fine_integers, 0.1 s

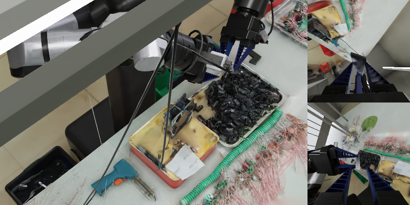R 349 -36 432, 33 71 -62, 33 -71 -62, 47. L 359 0 415, 33 -71 -62, 89 1 46, 40. Camera 717 -630 1227, -42 40 -82, 69 72 0
34913,-3638,43183,-22981,-2419,-5718,4669,35899,-49,41467,17451,14346,-2658,4000

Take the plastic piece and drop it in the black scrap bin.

34913,-3630,43191,-22984,-2421,-5718,4767,35738,-370,41656,17493,14308,-2623,0
